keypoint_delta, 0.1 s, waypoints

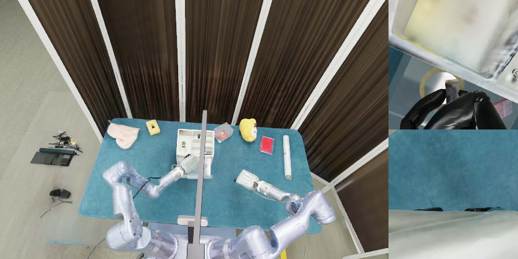R 294 1201 472, 0 100 0, -85 0 53, 30, tips -5 97 110, -20 125 137, -23 80 86, -37 79 75, -49 78 59. L -1 1193 592, 4 97 25, 90 -14 41, 13, tips 21 94 105, 44 112 130, 40 80 83, 47 80 63, 64 78 56. Camera 1352, 2 82 57, 100 -2 0

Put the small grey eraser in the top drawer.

R500500500505500497494500504t500500500i500499500l500500500 L500509499511499504489502494t500500500i500500500
